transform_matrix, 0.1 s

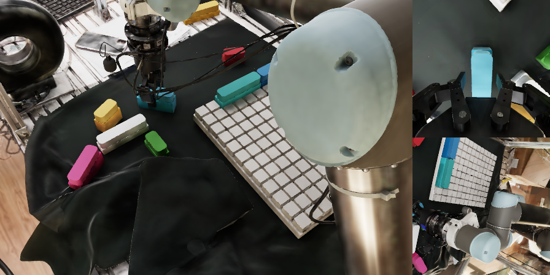R 696 64 40, -1 0 -100, -61 79 0, 56. Camera 133 387 716, 45 -40 -80, -65 -76 2
matrix: -0.789 -0.614 -0.006 0.696 -0.614 0.789 -0.004 0.064 0.008 0.000 -1.000 0.040; gripper: 0.056

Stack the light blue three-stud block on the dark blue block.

matrix: -0.789 -0.614 -0.007 0.696 -0.614 0.789 -0.004 0.064 0.007 0.001 -1.000 0.035
